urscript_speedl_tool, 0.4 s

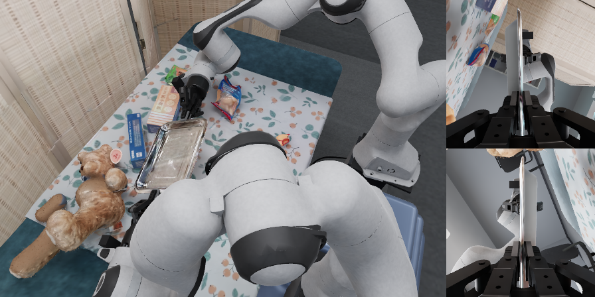R -106 801 689, -22 0 -97, 42 90 -10, 5. L -168 804 413, 22 0 98, -42 -90 9, 5. Camera 981, 1 81 58, 100 -1 0

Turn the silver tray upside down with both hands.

speedl(in_tool([0.000, 0.000, 0.000, 0.00, 0.00, 1.55]), a=5) # right
rq_move(255) # right
speedl(in_tool([-0.001, -0.001, -0.001, 0.01, 0.00, -1.54]), a=5) # left
rq_move(255) # left
